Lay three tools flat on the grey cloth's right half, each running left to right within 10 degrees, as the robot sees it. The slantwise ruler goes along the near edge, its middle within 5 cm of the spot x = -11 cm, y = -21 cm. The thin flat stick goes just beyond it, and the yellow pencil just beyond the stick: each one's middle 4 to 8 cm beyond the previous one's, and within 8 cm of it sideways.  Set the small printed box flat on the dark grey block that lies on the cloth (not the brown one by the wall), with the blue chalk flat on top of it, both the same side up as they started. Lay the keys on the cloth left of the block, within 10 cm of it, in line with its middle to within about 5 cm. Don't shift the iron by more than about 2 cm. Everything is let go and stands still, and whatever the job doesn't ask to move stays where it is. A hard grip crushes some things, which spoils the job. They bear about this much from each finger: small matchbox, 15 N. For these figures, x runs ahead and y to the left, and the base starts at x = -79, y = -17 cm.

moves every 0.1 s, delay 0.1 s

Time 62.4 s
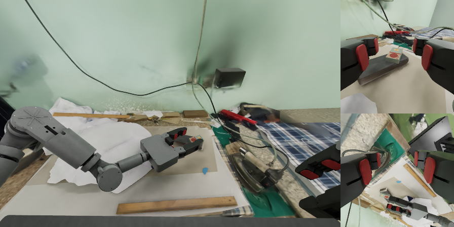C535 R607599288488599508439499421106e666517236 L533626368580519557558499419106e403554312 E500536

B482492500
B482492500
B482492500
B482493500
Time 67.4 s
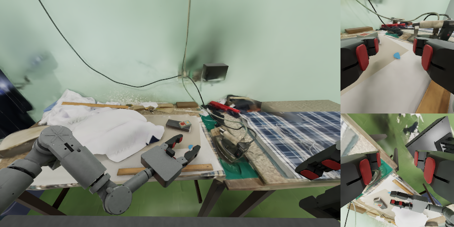C536 R604599289488599508438499422106e662518237 L527640369568520570571505429106e407573315 E500536

L505506505e492518498
L505507503501500499500
L503506503
L503505503
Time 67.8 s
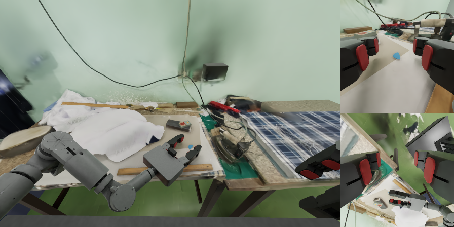C536 R604599289488599508438499422106e662518237 L529643371569519570571505429106e406578314 E500536

L502503502
L501503500500500500468e491511498
L501505500500500500468e488514497
L501504500500501500509
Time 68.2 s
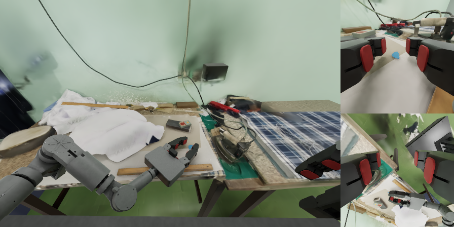C536 R604599289488599508438499422106e662518237 L531643371569519570571504429076e405581313 E500536

L500504500500500500506
L500504500
L499504500500500500510e493510497
L500503500e491510497
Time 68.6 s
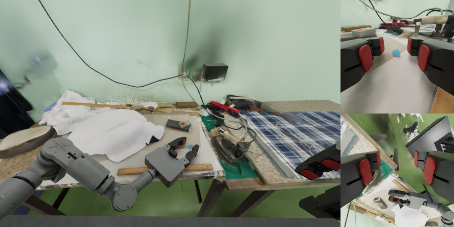C536 R604599289488599508438499422106e662518237 L530645371569519570570504429078e404584313 E500536

L500503500
L500503500500500500509
L500502499
L500502499
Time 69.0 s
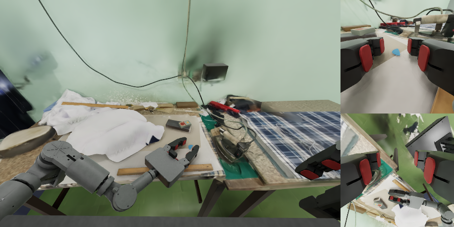C536 R604599289488599508438499422106e662518237 L530646371569519570570504429061e402587312 E500536

L500503500500500500510e493509497
L500503500e492511496
L500503500
L500502500500500500513
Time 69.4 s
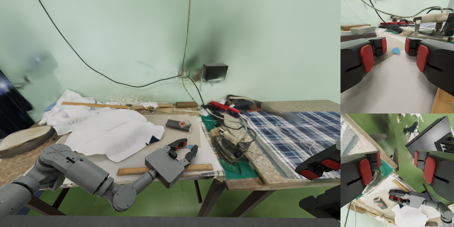C536 R604599289488599508438499422106e662518237 L530647371569519570570504429076e401589311 E500536

L500503500
L500503500500500500506
L500502500500500500511e494507497
Le493508497
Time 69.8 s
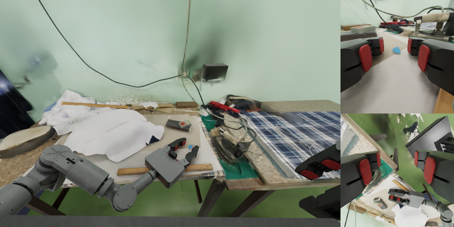C536 R604599289488599508438499422106e662518237 L531648371569518570570505429063e400590310 E500536

L500502499499500500509
hold
hold
L500501500500500500510
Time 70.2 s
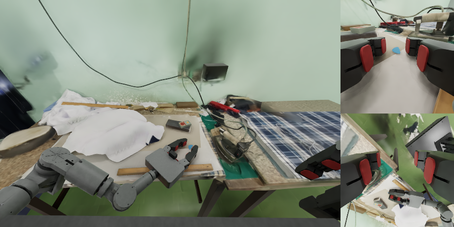C536 R604599289488599508438499422106e662518237 L530648371569519570570505429073e399592310 E500536

hold
L500500500500500500505
L499501500500500500505
hold
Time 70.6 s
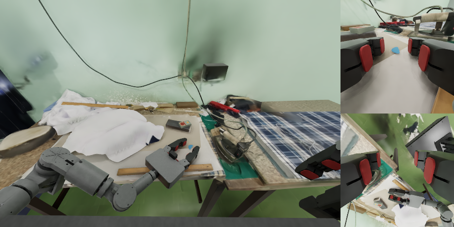C536 R604599289488599508438499422106e662518237 L531648371569519570570505429070e399592310 E500536

L500500500500500500507
hold
hold
L500501500500500500506
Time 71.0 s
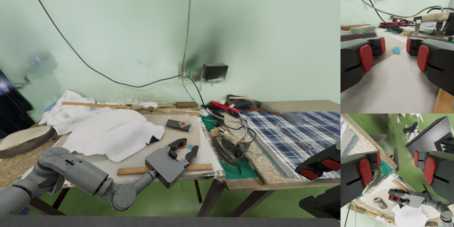C536 R604599289488599508438499422106e662518237 L530648371569519570570505429077e399592310 E500536

hold
hold
L500500500500500500505
hold
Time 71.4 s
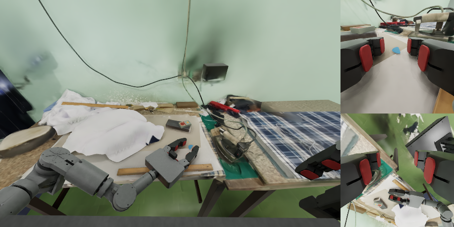C536 R604599289488599508438499422106e662518237 L530648371569519570570505429071e399592310 E500536

L499500500500500500506
hold
hold
L500500500500500500507
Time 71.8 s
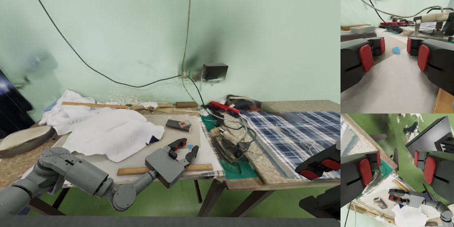C536 R604599289488599508438499422106e662518237 L530648371569519570570505429077e399592310 E500536

hold
hold
hold
hold
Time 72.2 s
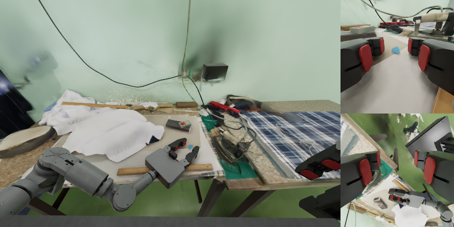C536 R604599289488599508438499422106e662518237 L530648371569519570570505429072e399592310 E500536

L500500500500500500506
hold
hold
L500500500500500500507
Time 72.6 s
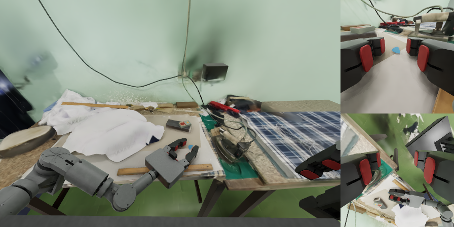C536 R604599289488599508438499422106e662518237 L530648371569519570570505429072e399592310 E500536

hold
L500501500500500500506
hold
hold
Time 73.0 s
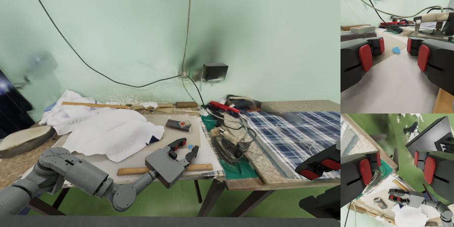C536 R604599289488599508438499422106e662518237 L530648371569518570570505429068e399592310 E500536

L500501500500500500509
L500502500
L500502500
L500503500
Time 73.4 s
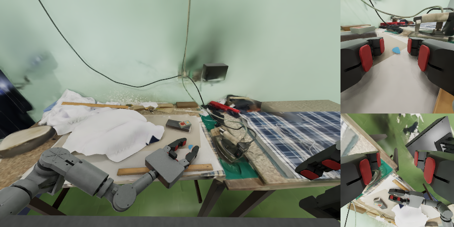C536 R604599289488599508438499422106e662518237 L530648371569518570570505429073e399592310 E500536

L500503500
L500503500
L500502500e495506497
Le495506497
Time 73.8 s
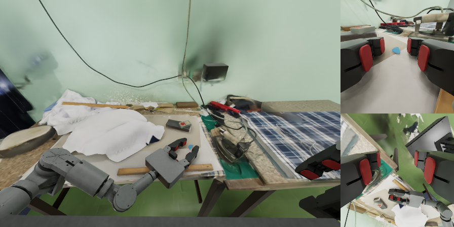C536 R604599289488599508438499421106e662518237 L531648371569518570570505429074e399593309 E500536

L500503499
L499502499
L499502500
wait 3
L500501500
L500500500
L499501499499500500460
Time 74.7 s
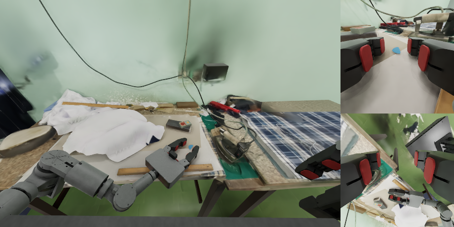C536 R604599289488599508438499422106e662518237 L531648372569518570570504429052e398594309 E500536

L499501500499500500460
L500501500500500500470
L500502500500500500479
hold
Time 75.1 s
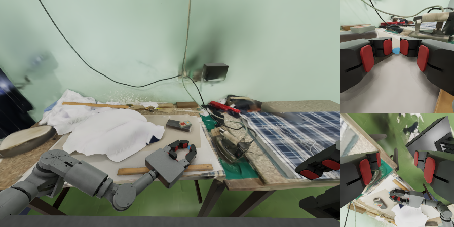C536 R604599289488599508438499422106e662518237 L531648371569518570570505429002e398594309 E500536

hold
hold
hold
L500494500
L500488500
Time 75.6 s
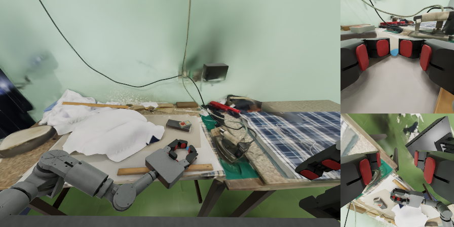C536 R604599289488599508438499422106e662518237 L530648371569519569570504429002e398593309 E500536

L500486500
L500485500
L499485501e493498501
L499484501e493498500
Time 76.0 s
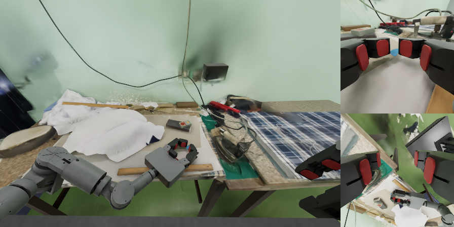C536 R604599289488599508438499422106e662518237 L530643371569519569570504429002e397591310 E500536

L500485501
L500486501
L500486500
L501485500
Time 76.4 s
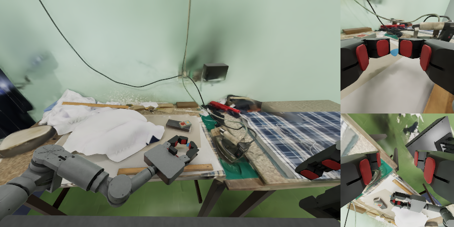C536 R604599289488599508438499422106e662518237 L531637370569519569570503429002e395589311 E500536

L500491501e495502499
L500497501e495506498
hold
hold
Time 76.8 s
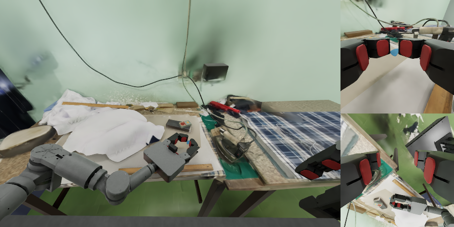C536 R604599289488599508438499422106e662518237 L530634371569519570570504429002e394588311 E500536

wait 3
L501498500e500499501
L502497502501501499498e501496501
L505494505501501498498e502494502
L508491507501502497498e504491503
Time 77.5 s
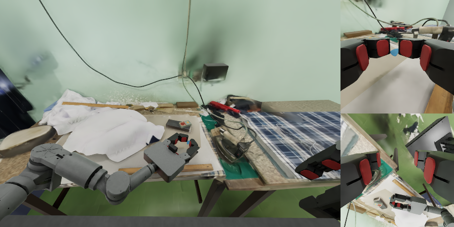C536 R604599289488599508438499422106e662518237 L531634372570518569570504429002e395587312 E500536

L510489508501503496498e504488504
L511487509502503495498e505487505
L513486509502504495498e507484505
L514486509502506495498e507481505
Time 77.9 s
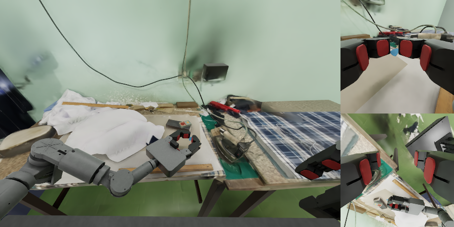C536 R604599289488599508438499422106e662518237 L536629375574512566567500425002e397582313 E500536

L514486510501507496498e507480505
L514489510501507497498e507479505
L513491511501507498498e509478504
L511493511500507499498e509477503
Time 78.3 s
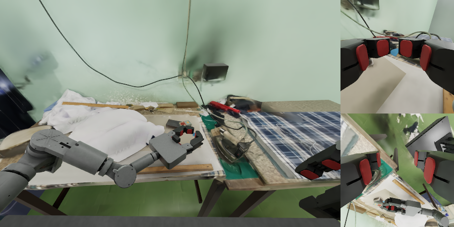C536 R604599289488599508438499422106e662518237 L541625380581508558559498419002e400573315 E500536

L509495513499508501498e508475503
L505498514499507502498e508476502
L501501516499506504498e509477501
L498503519498505505498e508476500
